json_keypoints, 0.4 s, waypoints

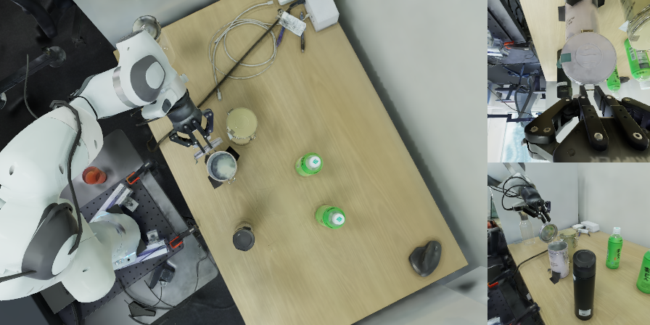R 387 42 264, -2 -77 -64, 100 -5 3, 18. Camera 399 -127 1361, 4 6 -100, 81 -58 0
{"arm": {"points": [389.4, 134.4, 341.5, 367.5, 43.5, 263.9, 405.9, 41.5, 265.0]}}

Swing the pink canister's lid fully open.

{"arm": {"points": [390.0, 151.9, 331.2, 376.8, 56.7, 258.6, 397.1, 55.6, 259.2]}}
